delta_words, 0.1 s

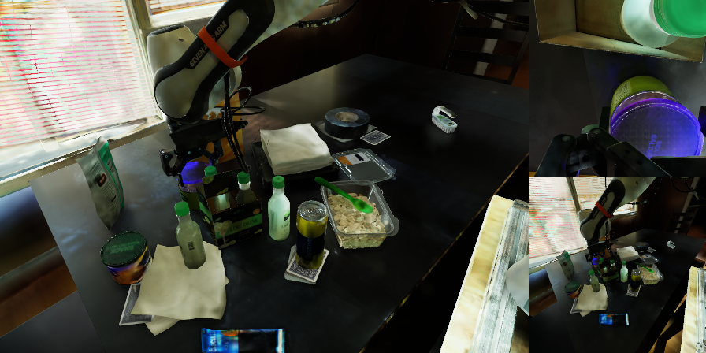R -185 467 625, 1 100 0, -84 1 -55, 81. Camera 560, -2 60 80, 100 4 0

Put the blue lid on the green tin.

R left 3 down 1 away 1 tipaway 0 close 40
